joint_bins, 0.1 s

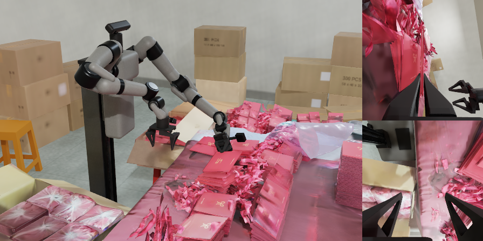R joints -53 74 -75 -141 -7 59 -56, 300 -187 160, -1 -2 -100, 100 -2 -1, 89. L joints -32 14 -38 -51 72 36 -50, 529 -33 101, 24 -96 -11, -32 -19 93, 7. Camera 945 -1637 856, -34 88 -34, 93 36 0

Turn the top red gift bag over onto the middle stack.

128 128 128 128 128 128 128 253 128 124 130 134 124 127 125 0
